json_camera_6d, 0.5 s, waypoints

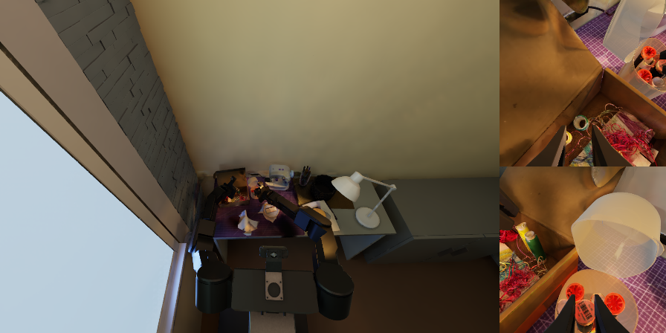R 41 163 1331, -63 -20 75, 70 -56 44, 15. L -94 151 1325, 50 -4 87, 77 49 -42, 21. Camera 1216, -2 -63 -78
{"right": {"position": [0.041, 0.163, 1.331], "rotation": [-0.338, -0.802, -0.493, 0.702, -0.563, 0.436], "gripper": 0.015}, "left": {"position": [-0.094, 0.151, 1.325], "rotation": [0.407, -0.871, -0.276, 0.765, 0.490, -0.418], "gripper": 0.021}}

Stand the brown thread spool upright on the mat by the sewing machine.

{"right": {"position": [0.042, 0.126, 1.285], "rotation": [-0.327, -0.798, -0.506, 0.703, -0.563, 0.434], "gripper": 0.012}, "left": {"position": [-0.106, 0.140, 1.292], "rotation": [0.404, -0.867, -0.290, 0.773, 0.493, -0.399], "gripper": 0.021}}
